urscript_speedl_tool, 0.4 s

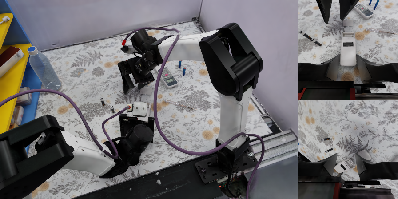R -69 647 509, -56 82 15, 71 37 60, 66. L -37 680 366, 12 37 92, 99 -1 -13, 55. Camera 702, 0 82 57, 100 0 0

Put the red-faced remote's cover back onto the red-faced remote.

speedl(in_tool([0.002, 0.048, -0.012, -0.45, -0.15, 0.51]), a=5) # right
rq_move(54) # right
speedl(in_tool([0.000, 0.000, 0.000, 0.00, 0.00, 0.00]), a=5) # left
rq_move(134) # left
